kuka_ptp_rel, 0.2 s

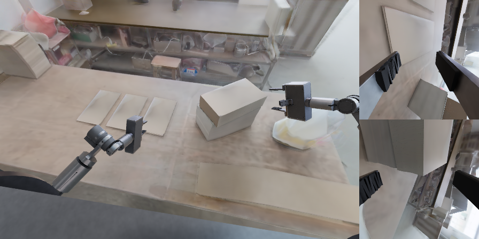R joints 143 -36 -127 -80 66 56 -99, 750 -374 284, 66 47 -59, 48 34 81, 96. L joints 81 85 -69 -99 -154 -63 57, 583 282 143, 81 -8 -58, 58 -7 81, 49. Torso joints 197. Base. Head 8 52. Camera 61 9 900, 62 9 -78, 14 -99 0

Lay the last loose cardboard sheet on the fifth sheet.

END
